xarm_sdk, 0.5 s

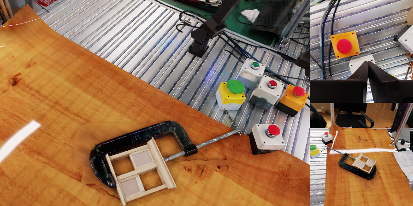R 113 357 197, 7 14 -99, 96 -26 3, 0. Camera 824 176 691, -57 -22 -79, -50 86 12
arm.set_servo_cartesian([112.6, 356.7, 197.0, 178.5, -9.0, 74.9])
arm.set_gripper_position(0)

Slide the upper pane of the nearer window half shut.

arm.set_servo_cartesian([119.6, 354.7, 203.1, 178.3, -9.4, 74.5])
